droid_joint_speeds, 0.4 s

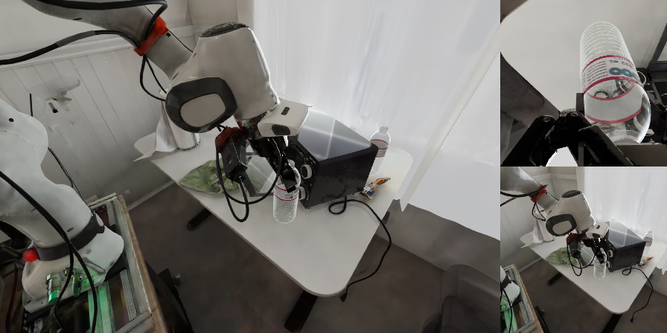R joints -8 -4 -18 -147 1 163 -4, 474 -230 216, 29 -11 -95, 37 93 1, 59. Camera 200 -502 567, 42 66 -62, 81 -58 -7

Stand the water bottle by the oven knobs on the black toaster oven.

[-0.02, -0.28, 0.01, 0.09, -0.22, -0.36, 0.15, 0.78]
